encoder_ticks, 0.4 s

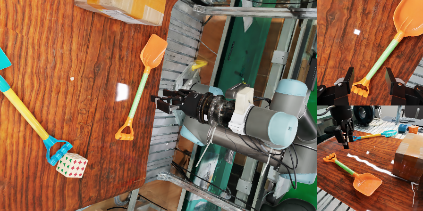R joints -17 -104 111 -96 -90 53, 394 -5 148, 0 1 -100, -93 -36 0, 56. Camera 1072 -87 652, -80 13 -59, -60 -19 77
1850,868,3305,961,1024,2654,56

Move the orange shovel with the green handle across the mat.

1813,797,3453,883,1018,2925,56
